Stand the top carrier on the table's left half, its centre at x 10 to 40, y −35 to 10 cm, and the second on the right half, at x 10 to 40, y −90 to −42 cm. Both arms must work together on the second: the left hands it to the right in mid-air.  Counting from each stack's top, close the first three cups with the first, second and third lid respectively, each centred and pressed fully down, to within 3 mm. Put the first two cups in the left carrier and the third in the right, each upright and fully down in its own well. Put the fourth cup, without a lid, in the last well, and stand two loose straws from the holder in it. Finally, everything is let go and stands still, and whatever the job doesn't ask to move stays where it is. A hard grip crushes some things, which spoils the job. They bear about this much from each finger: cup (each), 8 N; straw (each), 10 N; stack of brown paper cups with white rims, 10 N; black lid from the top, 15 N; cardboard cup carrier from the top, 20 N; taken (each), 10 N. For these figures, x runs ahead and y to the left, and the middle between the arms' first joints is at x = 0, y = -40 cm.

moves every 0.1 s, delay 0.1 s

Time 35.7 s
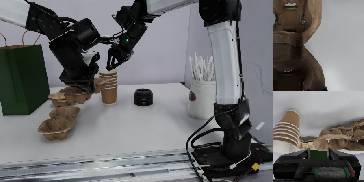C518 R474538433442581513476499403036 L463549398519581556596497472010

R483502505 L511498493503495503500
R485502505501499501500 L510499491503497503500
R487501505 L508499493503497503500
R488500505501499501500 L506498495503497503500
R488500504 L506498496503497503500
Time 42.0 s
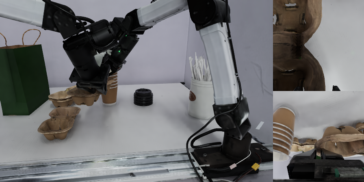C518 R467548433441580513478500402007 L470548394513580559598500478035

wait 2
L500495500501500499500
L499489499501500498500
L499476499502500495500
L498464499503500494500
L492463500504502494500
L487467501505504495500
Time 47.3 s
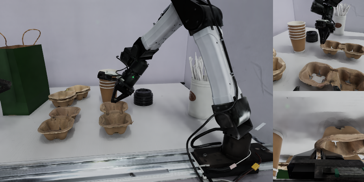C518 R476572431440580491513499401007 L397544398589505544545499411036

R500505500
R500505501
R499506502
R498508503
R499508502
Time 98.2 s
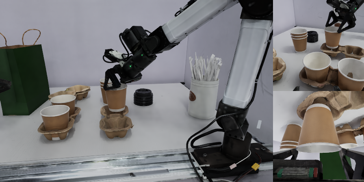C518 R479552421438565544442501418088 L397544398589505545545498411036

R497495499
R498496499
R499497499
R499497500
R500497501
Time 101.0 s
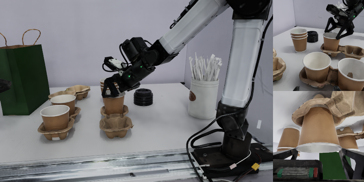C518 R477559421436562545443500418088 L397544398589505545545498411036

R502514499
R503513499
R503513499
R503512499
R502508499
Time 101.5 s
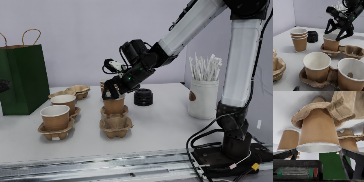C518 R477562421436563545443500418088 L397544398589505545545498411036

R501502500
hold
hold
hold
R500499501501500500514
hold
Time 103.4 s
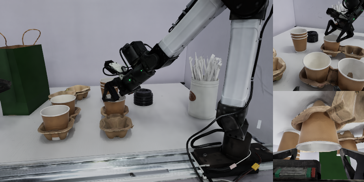C518 R477561421436562545443500418091 L397544398589505545545498411036

R501455510502502504500
R504470524499506500500
R506482536498508498500
R508492538497509497500
R508504540495509495500
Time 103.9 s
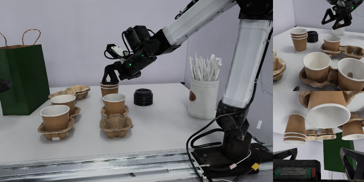C518 R478548428435556551438500421091 L397544398589505545545498411036

R506507539495509495500
R505505540496509496500
R503502531497507498500
R501505525498505498500
R498507519498503499500
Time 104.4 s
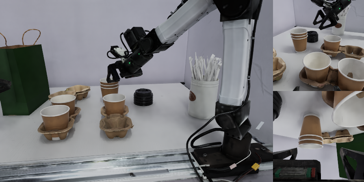C518 R480551442444561555430501428091 L397544398589505545545498411036

R496508517498503499500
R495507516
R494502514
R495498515
R494496515502502503500
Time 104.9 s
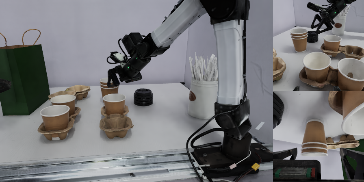C518 R480557446447565554429501430091 L397544398589505545545498411036

R493495515502502503500
R493496514502501503500
R494495514502501502500
R495492512502501502500
R495490510502501503500
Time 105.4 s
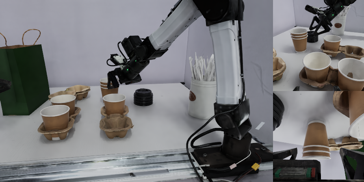C518 R479560448448565555428501431091 L397544398589505545545498411036

R495489508502501503500
R495490508
R495491507
R496492506
R498496504
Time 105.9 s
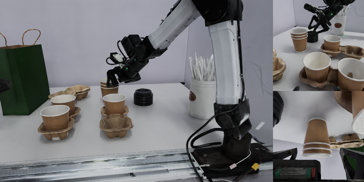C518 R478558450447563556428501431091 L397544398589505545545498411036

hold
hold
hold
hold
hold
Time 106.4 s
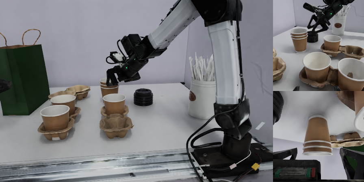C518 R478558451447563557428500431091 L397544398589505545545498411036

hold
R496500506
R492501512
R486503518
R484506519
R489506512
R490505509
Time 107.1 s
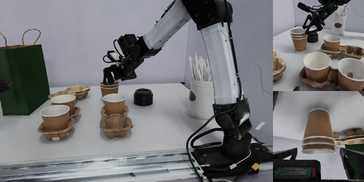C518 R473557457446561558427500432091 L397544398589505545545498411036

R492505507498499498500
R491504508
R495506504497499498500
R497508502497499497500
R498507501497499497500
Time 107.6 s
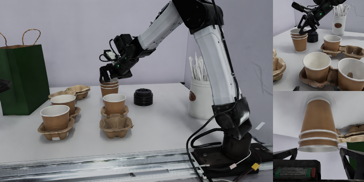C518 R469557462446560558427500432091 L397544398589505545545498411036

R496506502497499497500
R497506502497499497500
R498505501497499497500
R499503499497499497500
R501504497497499498500
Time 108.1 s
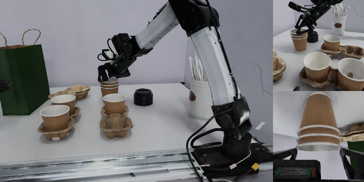C518 R467556464446561558427500432091 L397544398589505545545498411036

R502505496498499498500
R503507495497499498500
R503507495497499497500
R503507496497499497500
R503507496498499498500
R502505497
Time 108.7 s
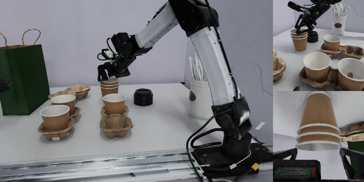C518 R467556464446562558427500432091 L397544398589505545545498411036

R501503497
R501503497
R501503498
R501503498
R501503498
R501503498
R501502498
R501502499
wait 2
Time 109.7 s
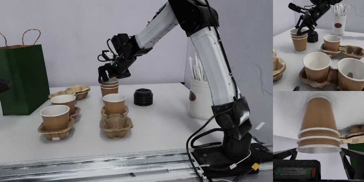C518 R467557463447563557427500432091 L397544398589505545545498411036

hold
R499499500500500500493
R499498500500500500493
R499498500500500500495
hold
hold
hold
R500498501500500500507
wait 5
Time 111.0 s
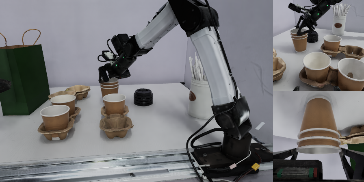C518 R467558463447563557427500432088 L397544398589505545545498411036

R500494500
R500489500
R500477500
R499466500
R499453500
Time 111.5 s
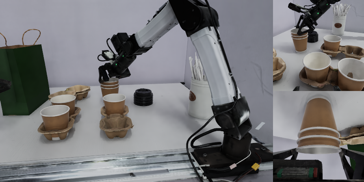C518 R468557463448565556427500432088 L397544398589505545545498411036

R500443500
R501440499
R502437497
R503439495
R504450494
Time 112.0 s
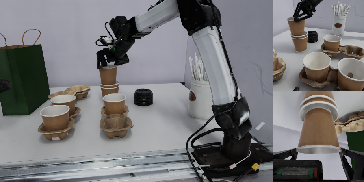C518 R466540465448564556427500432088 L397544398589505545545498411036

R508461482500498500500
R510472470500495500500
R513482458500493500500
R511488450501491501500
R507495445501490501500
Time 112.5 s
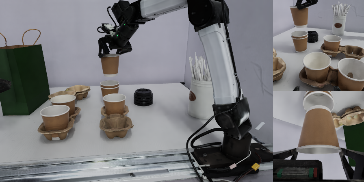C518 R470529459447564555428501430088 L397544398589505545545498411036

R501496460501492502500
R499496463502492503500
R500495463503492504500
R504499454502491503500
R501493462503491504500
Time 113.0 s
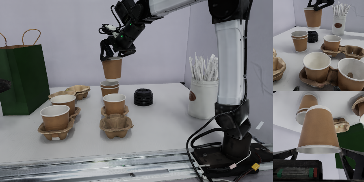C518 R474531443444567549435501424088 L397544398589505545545498411036

R500489463503491505500
R500493462503491505500
R503500454502490504500
R500499461502492504500
R501496462502492504500
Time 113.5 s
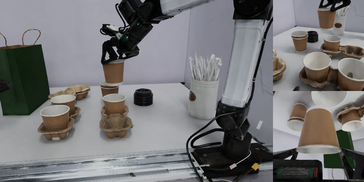C518 R477531427439566543442501418088 L397544398589505545545498411036

R501496462502492504500
R504502455501491503500
R503501464501493503500
R504502464501493503500
R504505463501493502500
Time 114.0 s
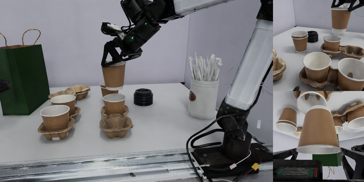C518 R479529413434564538451501413088 L397544398589505545545498411036

R506511455500492502500
R504507465500494502500
R504515472500496502500
R504525478500498502500
R504535477
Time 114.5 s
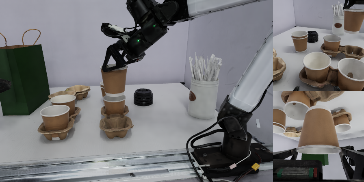C518 R481532399429564531461501408088 L397544398589505545545498411036

R502533484500500502500
R497522494501501505500
R495516502502502506500
R495513503502502506500
R495511502502502505500
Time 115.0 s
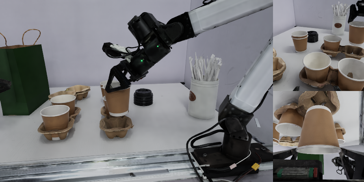C518 R483545393430566528464500407088 L397544398589505545545498411036

R495511502501502504500
R496511502501502504500
R496512501501502503500
R497514501501502502500
R497514501
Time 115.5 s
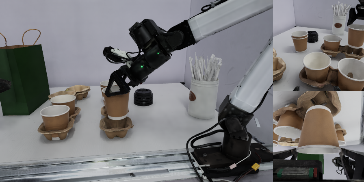C518 R483548394429564528463501407088 L397544398589505545545498411036

R497511500
R498508500
R498505500
R498505500
R498506500
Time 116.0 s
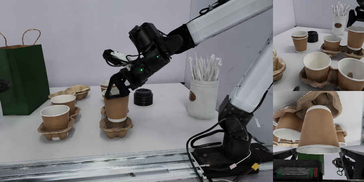C518 R482550394429564529463501407088 L397544398589505545545498411036

R499506500
R499505500
R499503500
hold
hold
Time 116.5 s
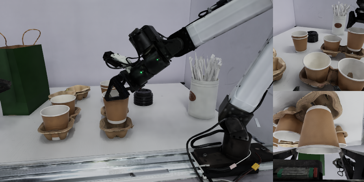C518 R482551394428563530462501407088 L397544398589505545545498411036

hold
hold
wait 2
R500508500
R499514500
R499520500
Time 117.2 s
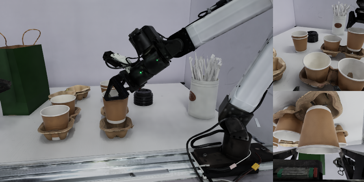C518 R482552394428563530462501408088 L397544398589505545545498411036

R499519500
R497514501
R496507501501500503500
R495504502501500504500
R496503501501500503500
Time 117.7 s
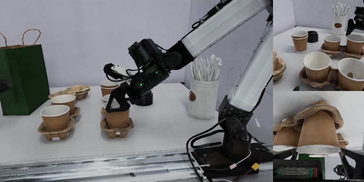C518 R483561394430565530462501408088 L397544398589505545545498411036

R496504501
R497505501
R498504501
R498503501
R498502501
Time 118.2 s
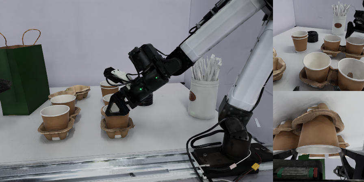C518 R482564394429564530462500408088 L397544398589505545545498411036

R498500501
hold
hold
hold
R499500500500500500514
hold
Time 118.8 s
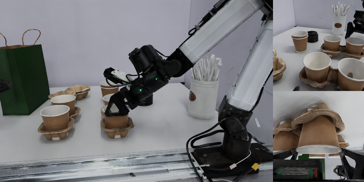C518 R482564394428563530462500408088 L397544398589505545545498411036

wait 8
R500493501501500502500
R499488501501500504500
R499475501503500507500
R499462501504500510500
R500456505503501509500
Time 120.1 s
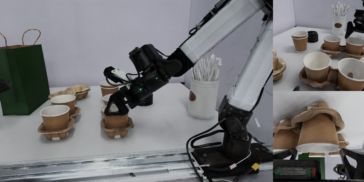C518 R481562394427561531462500408091 L397544398589505545545498411036

R502458507502502505500
R508472521499505500500
R514484534498509497500
R516495534497509496500
R517500533496508496500
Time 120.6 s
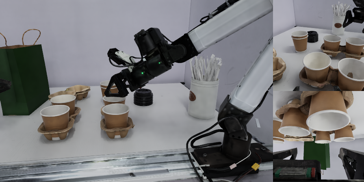C518 R483549401426555538454500411091 L397544398589505545545498411036

R514501532496507496500
R515500537496508496500
R516499542496509496500
R516498542497509497500
R515498541497508497500
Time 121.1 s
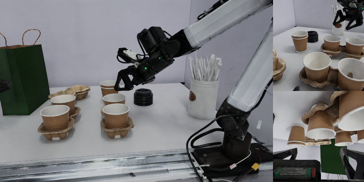C518 R490551416435560547440499420091 L397544398589505545545498411036

R515499540497508497500
R515498541496508496500
R515498541496508497500
R510498527497505497500
R511499527497505497500
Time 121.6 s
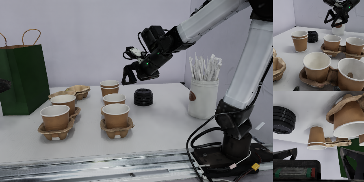C518 R496551433446564555428499431091 L397544398589505545545498411036

R513499529497506497500
R516498540497508497500
R515499531498506497500
R514499530497507497500
R514500530497507497500
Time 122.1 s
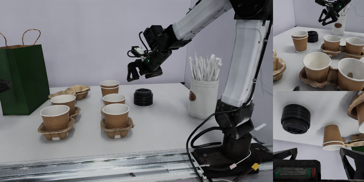C518 R501552446454567558421498439091 L397544398589505545545498411036

R516499540497509497500
R520506544497511496500
R521513541496511496500
R516515533497509496500
R511518523497506498500
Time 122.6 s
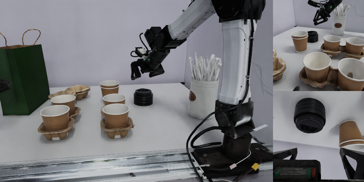C518 R506554460463570561415500448091 L397544398589505545545498411036

R507516516499504499500
R504513512
R502510512
R502509510
R503510508
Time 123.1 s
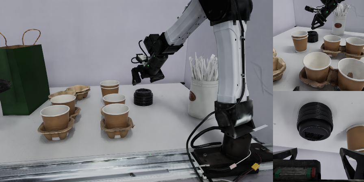C518 R507561464466572560413500451091 L397544398589505545545498411036

R504511506
R505512505500502500500
R505512505
R505512504
R506509503
